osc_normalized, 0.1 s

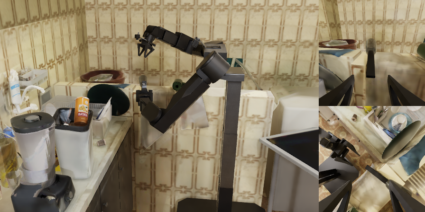R 447 -287 456, 32 35 -88, 74 -67 0, 60. L 421 -195 243, 21 -97 9, -98 -21 0, 55. Camera 15 1776 880, 15 -93 -34, -99 -15 0

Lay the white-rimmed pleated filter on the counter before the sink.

done
